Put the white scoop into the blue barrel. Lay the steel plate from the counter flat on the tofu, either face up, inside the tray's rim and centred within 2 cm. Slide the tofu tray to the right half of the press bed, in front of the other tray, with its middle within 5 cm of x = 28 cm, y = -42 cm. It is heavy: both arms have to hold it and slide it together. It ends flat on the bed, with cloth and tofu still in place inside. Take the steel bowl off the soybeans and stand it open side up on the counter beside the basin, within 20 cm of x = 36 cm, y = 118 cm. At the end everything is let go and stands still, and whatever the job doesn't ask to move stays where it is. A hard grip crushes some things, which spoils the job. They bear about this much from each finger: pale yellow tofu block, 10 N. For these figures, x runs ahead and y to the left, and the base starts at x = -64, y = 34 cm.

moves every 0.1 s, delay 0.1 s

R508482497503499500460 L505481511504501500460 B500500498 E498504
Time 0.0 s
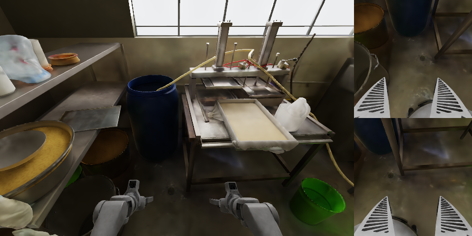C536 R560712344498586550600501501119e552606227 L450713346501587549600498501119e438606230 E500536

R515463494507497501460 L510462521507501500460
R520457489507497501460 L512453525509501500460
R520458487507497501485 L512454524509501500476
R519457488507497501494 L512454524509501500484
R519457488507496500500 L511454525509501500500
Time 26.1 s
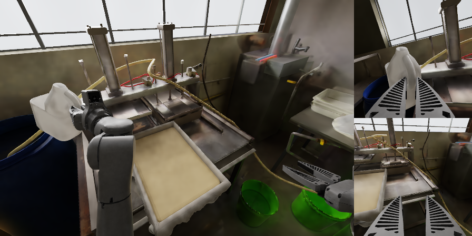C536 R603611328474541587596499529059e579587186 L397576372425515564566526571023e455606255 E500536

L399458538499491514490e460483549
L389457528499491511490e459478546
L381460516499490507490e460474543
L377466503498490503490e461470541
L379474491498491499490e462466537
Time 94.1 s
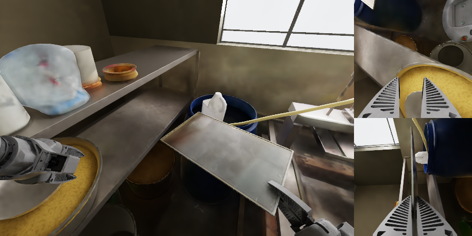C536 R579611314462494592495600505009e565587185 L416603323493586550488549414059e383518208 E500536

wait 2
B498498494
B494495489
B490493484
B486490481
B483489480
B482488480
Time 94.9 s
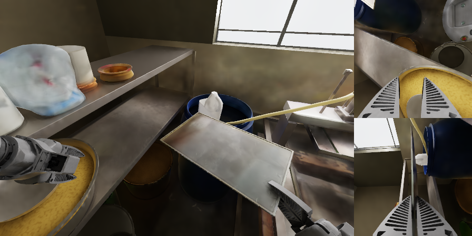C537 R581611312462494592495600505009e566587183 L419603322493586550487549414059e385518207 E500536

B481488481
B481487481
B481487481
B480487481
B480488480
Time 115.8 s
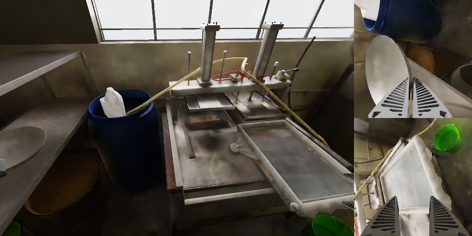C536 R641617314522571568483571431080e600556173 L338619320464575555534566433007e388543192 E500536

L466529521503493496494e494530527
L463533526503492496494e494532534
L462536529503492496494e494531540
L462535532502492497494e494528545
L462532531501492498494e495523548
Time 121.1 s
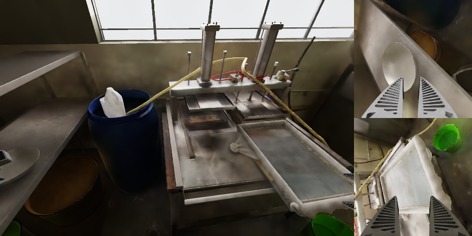C536 R641617314522571568483571431080e600557173 L309639330455579541557561445038e382560219 E500536

done
